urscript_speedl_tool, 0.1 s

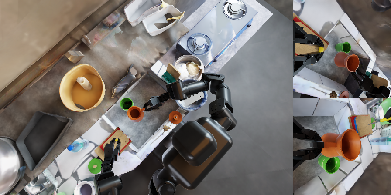R -5 1274 155, -64 70 -31, -44 0 90, 16. L -201 1156 -77, 10 77 63, 99 0 -16, 16. Camera 1472, 0 98 19, 100 0 0

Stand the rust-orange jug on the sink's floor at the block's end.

speedl(in_tool([-0.063, -0.046, 0.264, 0.52, 0.02, -0.57]), a=5) # right
rq_move(255) # right
speedl(in_tool([0.000, 0.000, 0.000, 0.00, 0.00, 0.00]), a=5) # left
rq_move(255) # left
